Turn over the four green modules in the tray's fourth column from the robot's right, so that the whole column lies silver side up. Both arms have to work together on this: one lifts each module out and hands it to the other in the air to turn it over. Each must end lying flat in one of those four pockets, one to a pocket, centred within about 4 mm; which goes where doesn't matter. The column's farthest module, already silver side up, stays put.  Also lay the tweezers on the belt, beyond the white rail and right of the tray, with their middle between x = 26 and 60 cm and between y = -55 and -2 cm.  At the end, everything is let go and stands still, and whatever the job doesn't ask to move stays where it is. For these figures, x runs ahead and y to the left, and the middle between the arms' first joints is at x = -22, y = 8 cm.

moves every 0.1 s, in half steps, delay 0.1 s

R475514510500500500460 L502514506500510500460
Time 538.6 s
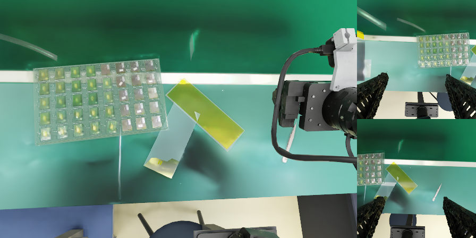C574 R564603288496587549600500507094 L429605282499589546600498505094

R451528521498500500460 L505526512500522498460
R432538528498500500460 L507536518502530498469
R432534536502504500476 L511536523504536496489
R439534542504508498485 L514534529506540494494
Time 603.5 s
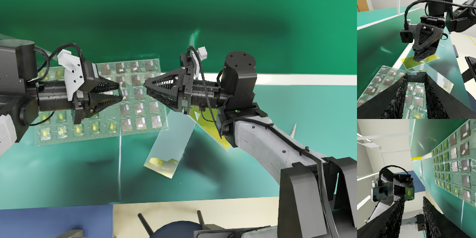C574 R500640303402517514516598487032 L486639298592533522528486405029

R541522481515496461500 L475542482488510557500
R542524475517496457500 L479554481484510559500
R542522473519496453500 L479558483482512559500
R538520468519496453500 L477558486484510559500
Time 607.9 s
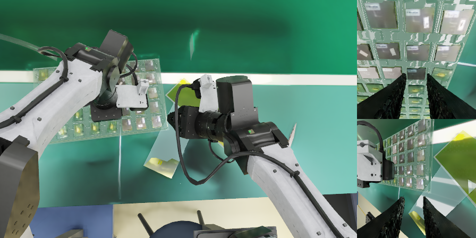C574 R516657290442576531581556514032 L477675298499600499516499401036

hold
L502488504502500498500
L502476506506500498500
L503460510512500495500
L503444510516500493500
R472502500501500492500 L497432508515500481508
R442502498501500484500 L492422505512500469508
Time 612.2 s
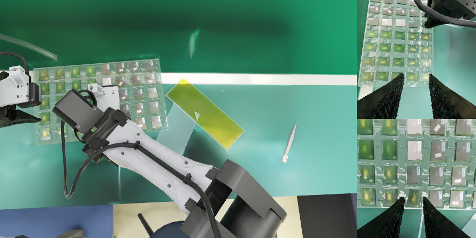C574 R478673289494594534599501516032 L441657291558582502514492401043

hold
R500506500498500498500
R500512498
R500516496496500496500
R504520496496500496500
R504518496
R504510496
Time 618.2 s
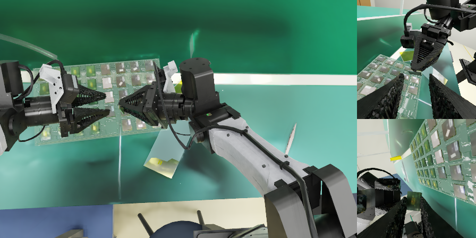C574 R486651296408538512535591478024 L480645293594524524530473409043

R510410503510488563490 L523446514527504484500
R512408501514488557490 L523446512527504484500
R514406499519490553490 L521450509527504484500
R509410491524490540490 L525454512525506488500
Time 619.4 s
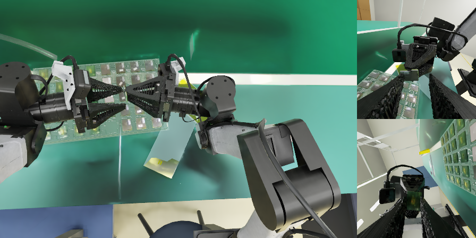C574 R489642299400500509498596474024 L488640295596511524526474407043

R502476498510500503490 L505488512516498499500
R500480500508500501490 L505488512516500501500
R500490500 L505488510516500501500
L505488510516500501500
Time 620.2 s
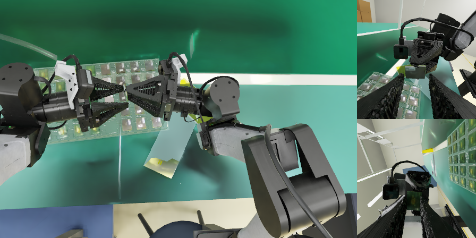C574 R489638298400498509497598480024 L489640296596511525527477406043

R500506502 L500490506508500501500
R500504502 L500492506
L500494504
L500496502
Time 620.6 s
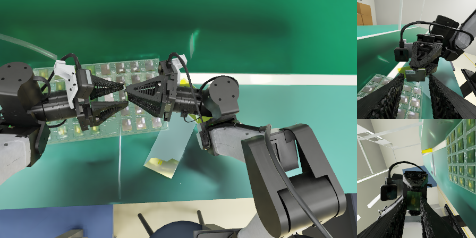C574 R489638298400499509497598479024 L489639297596510525527480406043

hold
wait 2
L502504500
L504508500
L504508500
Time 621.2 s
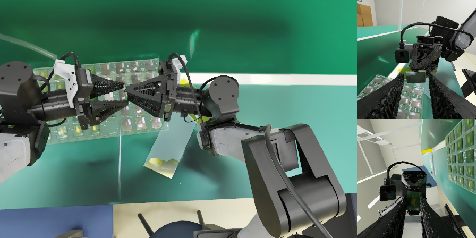C574 R489639298400499509497598479024 L489639297596510526527481406043

L506508500
L504504500
L502504498
hold
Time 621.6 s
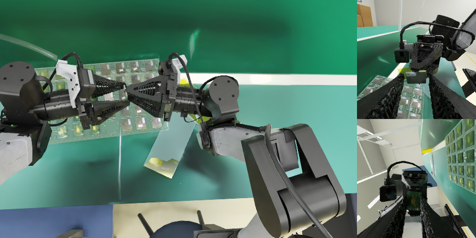C574 R489639298400499509497598479024 L490639297596510525527482405043

L500504498
L500504498
L500504498
L500504498
L500504498
L500504498
L500504498
L500504498
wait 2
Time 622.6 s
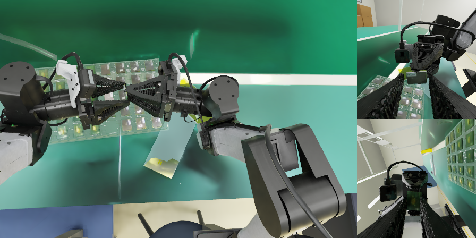C574 R489639298400499509497598479024 L490639297596510526527482405043

L498502496
L496500496
L494500496
L494500496
L494500494
L494500494
L494500494
L496498494
L498498496
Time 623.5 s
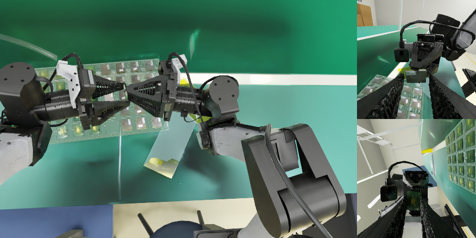C574 R489639298400499509497598479023 L490640297596510526527481406043

L498496496
L498496496
L498496496
L498494496
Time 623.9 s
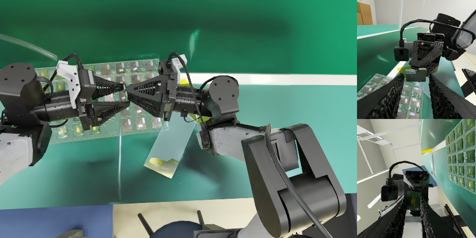C574 R489639298400499509497598479023 L490640297596510526527480406043

L500494498
L500496498
hold
hold
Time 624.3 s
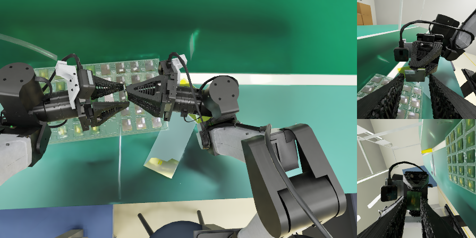C574 R489639298400499509497598479023 L490639297596510525527480406043

hold
hold
L500498500500500500480
L500498500500500500480
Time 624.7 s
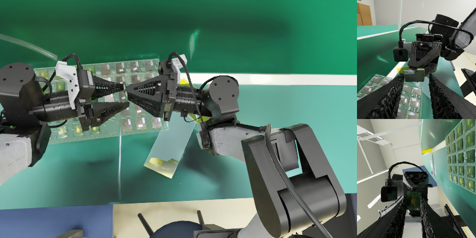C574 R489639298400499508497598479023 L490639296596510525527480406039

L500498500500500500489
L502498500500500500493
L502498500500500500493
L502498500500500500493
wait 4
R500500502500502502514
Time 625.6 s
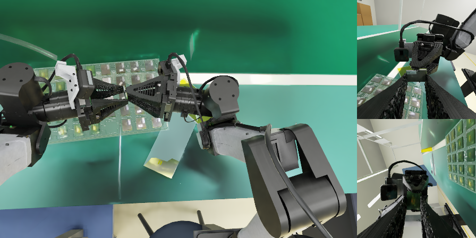C574 R489638298400499507498598479023 L490639297596510525527480406030

R500500502500502502509
R500500502500502500505
hold
R500506498
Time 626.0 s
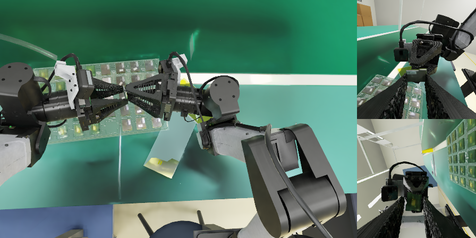C574 R489638298400499509497598479032 L490639297596510526527481406030

R500506498
R500506498
R514506501 L492502499
R528508506 L484502497
R540510507499500492513 L484502495500502506490
R540510503499498484513 L484500495499504514490
R537510492497496478508 L490498493501506520504
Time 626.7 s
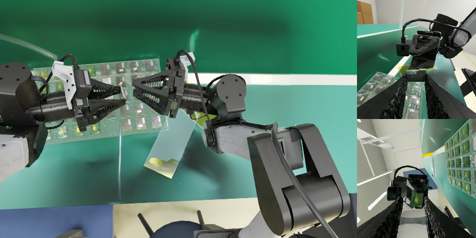C574 R494639301401500513497598479040 L488640296596512526528479406030

R535502488500496476500 L490496495502506526500
R539506486498496476500 L489510491498506532500
R541518485494496474500 L485522489493504540490
R545524479490494473500 L481532487491506548490
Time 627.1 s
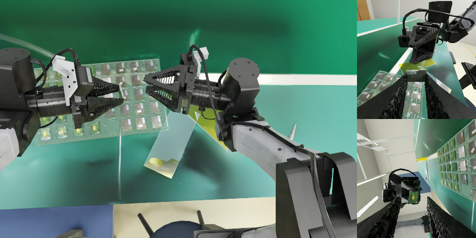C574 R500638303402511517508598483044 L487638296595522523526484405030

R548522473490494473500 L479536481490506555504
R558520468490496471500 L479542477490508559500
R564518464488498469500 L480550473488508561500
R575518459488498467500 L484554469486510559490
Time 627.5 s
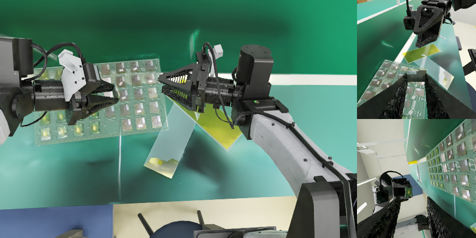C574 R509640305405525519522596482044 L484640296587544521529489405030

R581516453488498465500 L484554473486510557490
R567514450490496471500 L483546479489508545504
R568512446488496471500 L483546483489508543500
R568510444490498471500 L483548485489506541500
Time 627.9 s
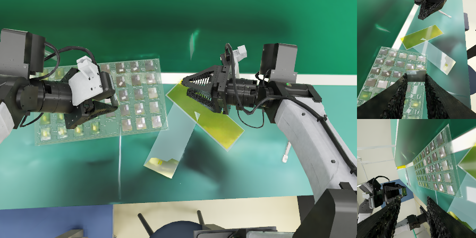C574 R522642304412542522538590480044 L483644293575564516527493404030

R575504449492498469500 L485548489489506541490
R581502449492500469500 L487548489489506541490
R581500451492500469500 L485550491489506543504
R579500449492500469500 L484550493489506543500
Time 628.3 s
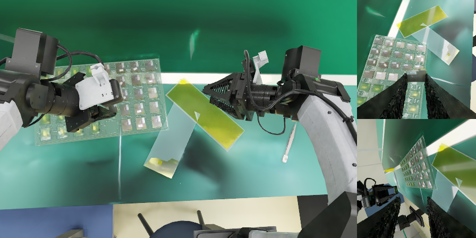C574 R536645301421557524553582478044 L482649291563577513526495404030

R549496453491496481500 L486540495492506534500
R547496453491496481500 L484540495492506534490
R555498453491498479500 L484542495492506536490
R569500454494502476500 L486546493491506540504
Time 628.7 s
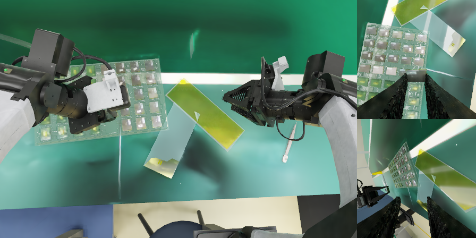C574 R548647298431568525564573477044 L481653290550586509524496403030

R551494459493502482500 L488538495492504532500
R549496459493500482500 L486540495492504532500
R553498459493500480500 L484542497492502536500
R565504456494500476500 L486548497491504540500
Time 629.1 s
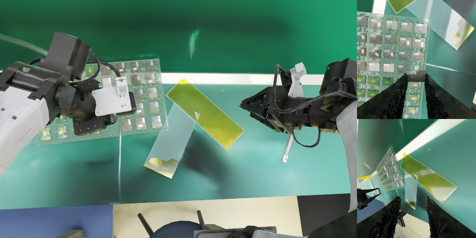C574 R559649295442577527573564474044 L480658289538592507521498402030

R575506455494504472500 L484552493489504543500
R573508455494502470500 L482554495489502545490
R565510456494502470500 L480552497491500546490
R565518456494502468500 L480560497491500544504
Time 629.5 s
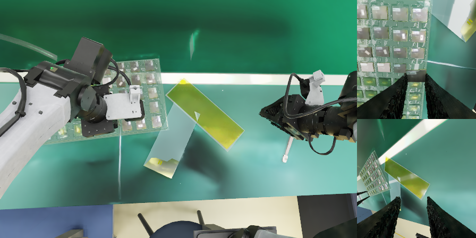C574 R573651292457586528581550471044 L480664289522597503517499401030

R567526458496502466500 L478568497491500544500
R559530462496502470500 L478564497492498538500
R560538466496504468500 L482544501496498528500
R562544470498504462500 L486524505499496520500
